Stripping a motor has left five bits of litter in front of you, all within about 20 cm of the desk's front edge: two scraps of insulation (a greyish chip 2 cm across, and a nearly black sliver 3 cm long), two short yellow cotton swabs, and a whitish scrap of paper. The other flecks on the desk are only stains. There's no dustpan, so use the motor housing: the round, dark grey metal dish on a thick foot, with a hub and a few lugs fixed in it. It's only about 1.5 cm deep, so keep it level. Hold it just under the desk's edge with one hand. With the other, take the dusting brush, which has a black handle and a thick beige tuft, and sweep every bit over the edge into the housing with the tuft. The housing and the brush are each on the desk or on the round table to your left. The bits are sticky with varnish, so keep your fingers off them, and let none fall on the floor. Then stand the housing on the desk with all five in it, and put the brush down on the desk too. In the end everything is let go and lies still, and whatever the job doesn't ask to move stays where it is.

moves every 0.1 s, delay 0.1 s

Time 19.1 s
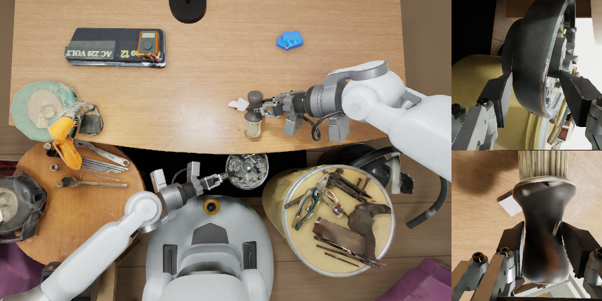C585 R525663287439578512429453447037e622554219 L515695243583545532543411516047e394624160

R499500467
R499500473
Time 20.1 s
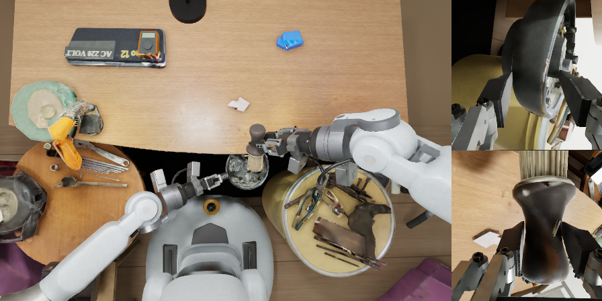C585 R525656268439579510430452448037e629551207 L514696243583546532543411516047e394624161

R489488551 L496499500e495497505
R489494563 L496499500e494497505
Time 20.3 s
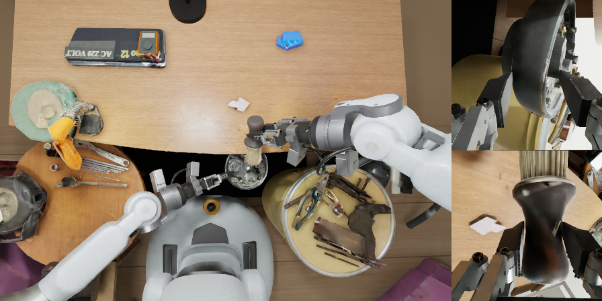C585 R523654276438578510430452447037e626551213 L514696243583546532543411516047e393623161

R489497570 L494499501
R490498571 L493499501
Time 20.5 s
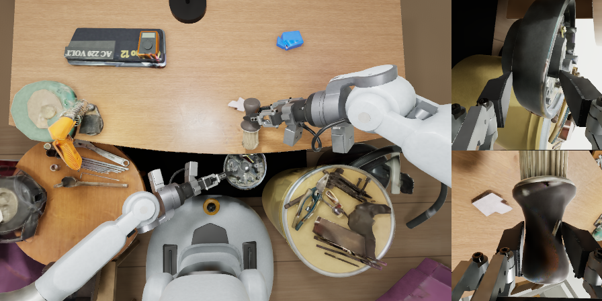C585 R520654289438578510430452447037e620551222 L512696244583546532543411516047e391623162

R490499571 L490499500
R491500571 L489499501
